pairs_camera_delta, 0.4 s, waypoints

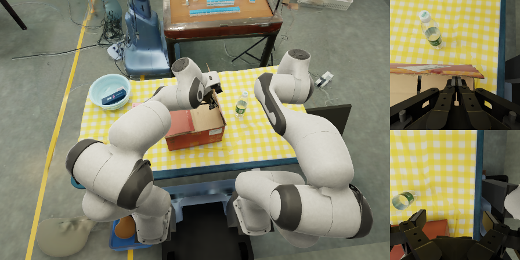R 341 -83 1003, 2 50 87, 5 86 -50, 85. L 92 -123 1049, 44 32 84, 22 87 -45, 1. Camera 1192, -1 -48 -88

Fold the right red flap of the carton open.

R: position x=+0 y=+1 z=+0 rotation rx=-0.2 ry=+0.3 rz=+0.2 | L: position x=+47 y=-32 z=+20 rotation rx=-3.8 ry=-8.0 rz=+4.9 grip=-1
